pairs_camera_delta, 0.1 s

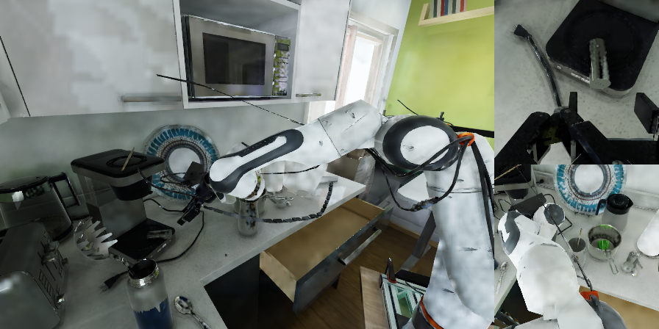R -227 185 702, -69 69 22, -5 -35 94, 60. Camera 565, 1 -93 -36

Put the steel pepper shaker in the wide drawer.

position x=-31 y=+23 z=+15 rotation rx=-1.8 ry=-0.3 rz=-1.8 grip=+1
